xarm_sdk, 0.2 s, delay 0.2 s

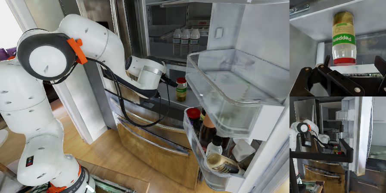R 615 -319 413, 63 -46 -62, 60 80 1, 89. Camera -146 -475 862, 75 35 -57, 35 -93 -11
arm.set_servo_cartesian([615.2, -319.3, 412.8, 179.3, 51.7, 142.8])
arm.set_gripper_position(850)

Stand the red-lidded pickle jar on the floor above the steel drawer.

finish()
